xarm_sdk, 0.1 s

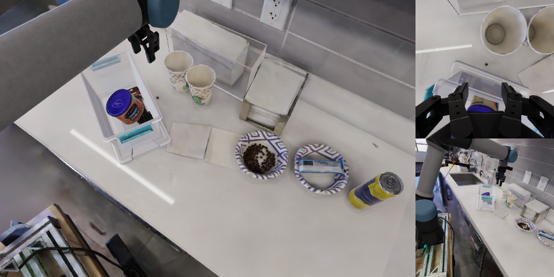R 597 270 190, -5 -6 -100, 0 -100 6, 49. Camera 302 -206 725, 35 29 -89, 65 -76 0
arm.set_servo_cartesian([596.8, 270.5, 190.4, 176.8, 2.8, -0.4])
arm.set_gripper_position(487)

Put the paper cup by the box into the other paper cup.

arm.set_servo_cartesian([668.3, 283.3, 178.8, 174.1, 0.3, 14.2])
arm.set_gripper_position(297)
